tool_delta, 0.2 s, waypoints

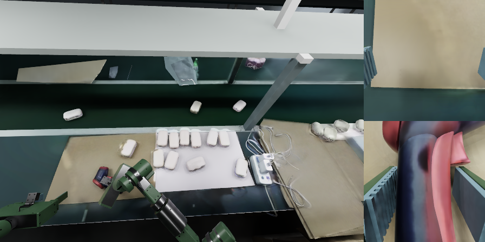R -286 720 137, -49 86 16, 31 0 95, 43. L -489 672 81, -4 83 56, 100 0 8, 86. Camera 745, 4 82 57, 100 -5 0

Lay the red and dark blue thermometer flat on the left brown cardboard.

R500500501500501500536 L502501498500500500500
